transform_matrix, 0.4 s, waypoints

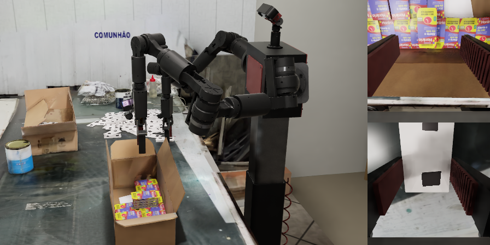R 378 -247 35, -3 6 -100, -28 -96 -5, 49. L 515 390 267, 0 0 -100, 8 -100 0, 66. Camera 506 1777 862, -10 -93 -34, -99 10 0
right matrix: 0.961 -0.276 -0.027 0.378 -0.274 -0.960 0.059 -0.247 -0.042 -0.049 -0.998 0.035; gripper: 0.049
left matrix: 0.997 0.079 0.004 0.515 0.079 -0.997 -0.001 0.390 0.004 0.001 -1.000 0.267; gripper: 0.066

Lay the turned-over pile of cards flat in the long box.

right matrix: 0.967 -0.160 -0.197 0.375 -0.074 -0.921 0.383 -0.150 -0.243 -0.356 -0.903 0.058; gripper: 0.039
left gripper: 0.068
